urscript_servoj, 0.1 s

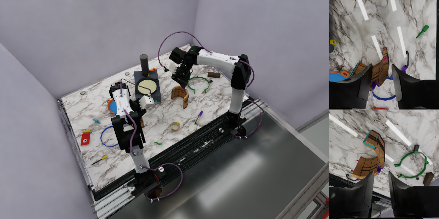R joints 25 103 95 -66 0 -18, 336 -152 154, 24 13 -96, 68 -73 7, 34. L joints -14 103 85 -76 30 91, 294 182 112, -19 -46 -87, -96 26 7, 45. Camera -183 311 940, 45 -29 -85, -54 -84 0
servoj([0.4438, 1.7945, 1.6587, -1.1557, 0.0014, -0.3161]) # right
rq_move(153) # right
servoj([-0.2462, 1.7978, 1.4776, -1.3283, 0.5224, 1.5923]) # left
rq_move(118) # left

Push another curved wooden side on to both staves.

rq_move(152) # right
servoj([-0.2584, 1.7739, 1.4469, -1.3128, 0.5282, 1.5764]) # left
rq_move(115) # left
